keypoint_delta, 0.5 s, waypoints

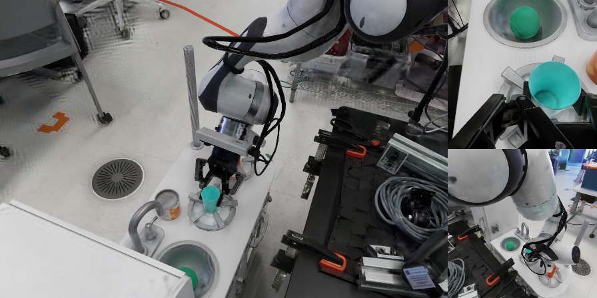R -34 759 494, -32 68 -65, -90 0 45, 46. Camera 813, 0 75 66, 100 0 0

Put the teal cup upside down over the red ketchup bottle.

R503459480479529546550528511
